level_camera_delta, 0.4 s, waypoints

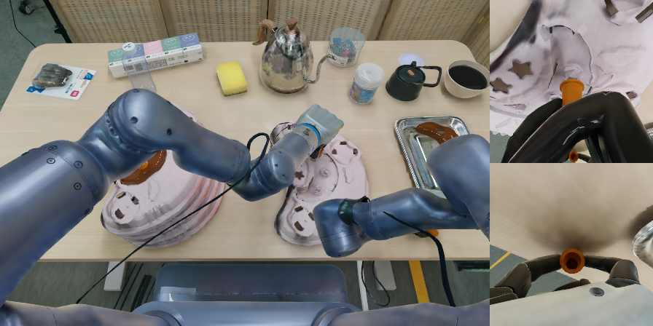R 396 687 241, 33 88 -34, 71 1 70, 17, tips 3 100 108, -10 117 139, -19 80 94, -33 81 77, -49 81 65. L 166 636 418, 26 95 -17, 62 -3 78, 17, tips 12 97 108, 35 114 136, 34 77 90, 45 78 69, 61 79 61. Camera 700, -1 86 52, 100 1 0

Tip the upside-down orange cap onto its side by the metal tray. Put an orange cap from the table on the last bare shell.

R500500501500500500526t499496508i500507502 L499505500499500500483t500500500i500500500r500500500
